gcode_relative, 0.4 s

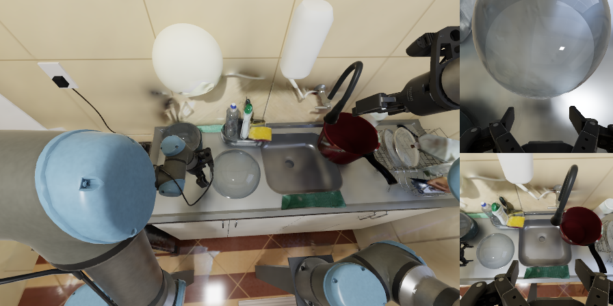R 379 -379 526, 49 -2 -87, -1 -100 2, 88. L 439 73 52, 5 -30 -95, -98 -18 0, 88. Camera 76 1 852, 52 -5 -85, -6 -100 3

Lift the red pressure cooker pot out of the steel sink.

T2 G91 G1 X0.9 Y-4.5 Z-21.6
